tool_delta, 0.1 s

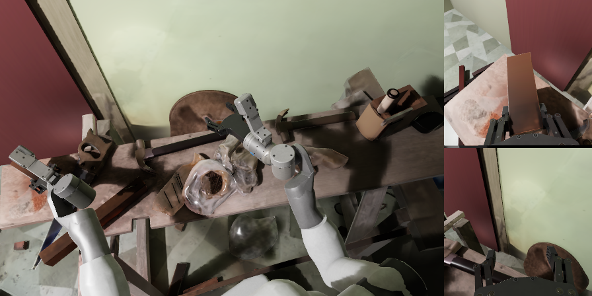R -10 797 537, -62 25 74, 76 -1 65, 72. L -534 896 386, -71 56 43, 52 0 86, 42. Camera 989, 0 88 47, 100 0 0

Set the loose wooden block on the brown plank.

L499501498500500500458
